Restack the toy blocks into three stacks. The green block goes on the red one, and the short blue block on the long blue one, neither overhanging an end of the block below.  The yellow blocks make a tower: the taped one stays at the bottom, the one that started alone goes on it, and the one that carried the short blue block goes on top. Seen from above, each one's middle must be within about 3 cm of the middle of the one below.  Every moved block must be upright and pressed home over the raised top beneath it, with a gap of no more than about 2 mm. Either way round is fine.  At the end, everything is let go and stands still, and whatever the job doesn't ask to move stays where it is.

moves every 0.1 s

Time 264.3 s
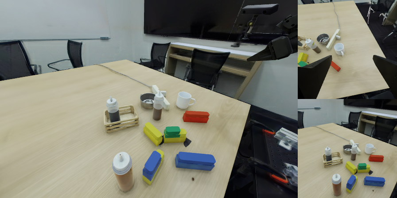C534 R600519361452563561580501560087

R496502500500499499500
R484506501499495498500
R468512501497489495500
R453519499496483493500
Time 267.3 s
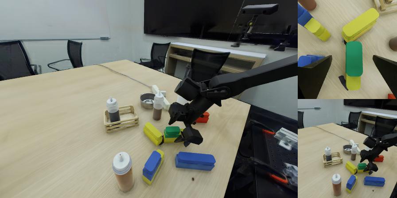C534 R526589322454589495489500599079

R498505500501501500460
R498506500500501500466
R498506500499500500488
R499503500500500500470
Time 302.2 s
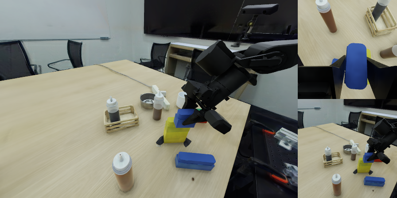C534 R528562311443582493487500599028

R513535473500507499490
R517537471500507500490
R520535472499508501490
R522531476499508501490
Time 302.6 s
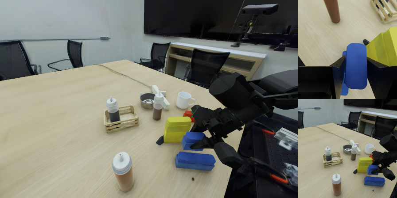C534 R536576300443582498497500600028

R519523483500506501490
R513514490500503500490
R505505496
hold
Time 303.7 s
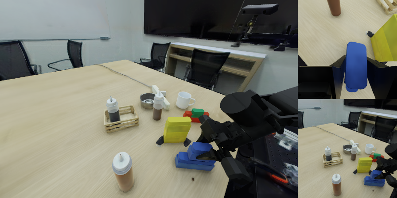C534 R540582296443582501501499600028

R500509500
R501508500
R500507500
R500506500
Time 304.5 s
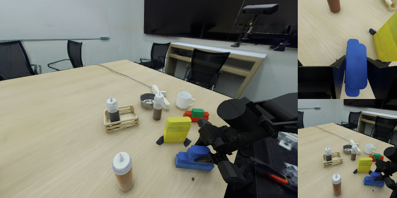C534 R540586296442582501501499600028

R501506500
R501506500
R501506500
R501506500
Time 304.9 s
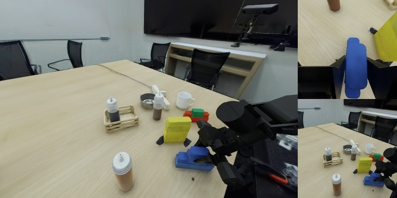C534 R540588296442582501501499600028

R501506500
R501506500
R500503500
R501500500
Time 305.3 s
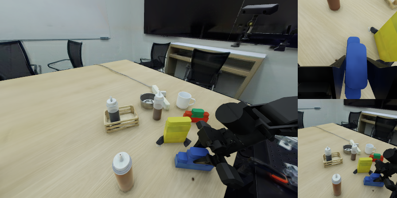C534 R540588296442582501501499600028

hold
hold
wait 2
R500500500500500500529
R500500500500500500529
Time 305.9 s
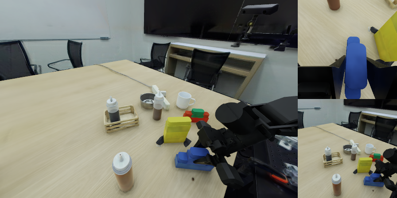C534 R540588296442582501501499600039

R500500499500500500528
R500499500500500500507
hold
R500498500
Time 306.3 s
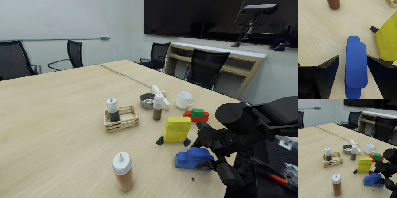C534 R540589296443582501501499600056

R500496500
R500494500
R499489500
R500486500
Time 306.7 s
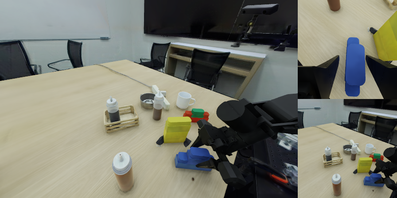C534 R540586296443582501501499600056

R500485500500500500531
R500484500500500500531
R500485500500500500517
R500484500
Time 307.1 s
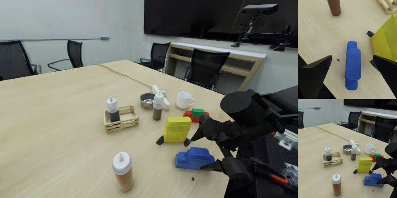C534 R540580296443582501501499600087

R500484500
R500485500
R500484500
R500484500
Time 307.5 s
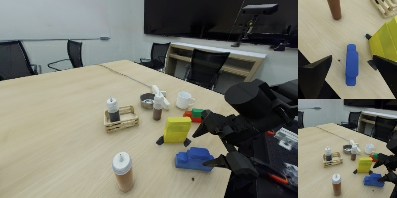C534 R540574296443582501501499600086

R500485500
R500485500
R500490500
R500496500
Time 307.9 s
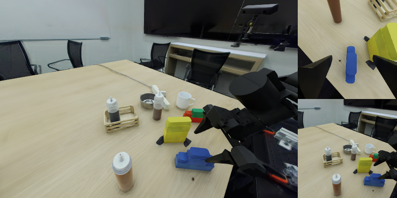C534 R540570296443582501501499600086

hold
hold
hold
hold
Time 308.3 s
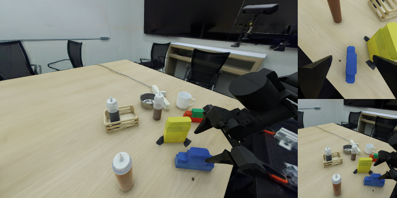C534 R540570296443582501501499600086

hold
hold
hold
hold
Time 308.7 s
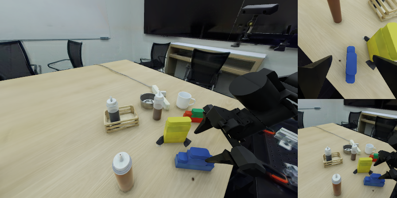C534 R540570296443582501501499600086

hold
hold
hold
hold
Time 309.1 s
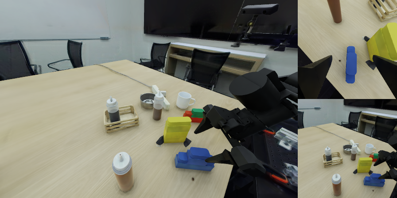C534 R540570296443582501501499600086

done
